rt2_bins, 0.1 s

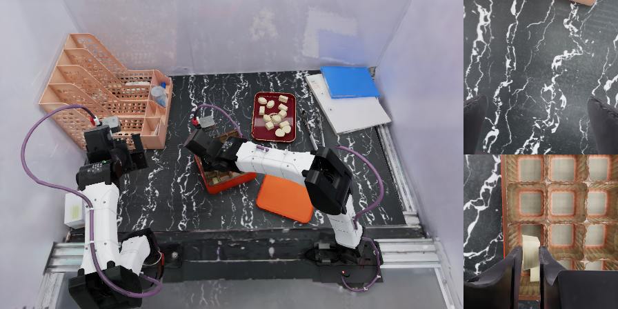R 279 117 109, 61 27 -74, 36 -93 -4, 15. L 241 365 177, 68 17 -71, 24 -97 0, 92. Camera -195 21 954, 51 2 -86, -1 -100 -3

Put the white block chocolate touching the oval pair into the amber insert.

0 128 128 128 129 128 127 233 128 128 128 128 128 128 0
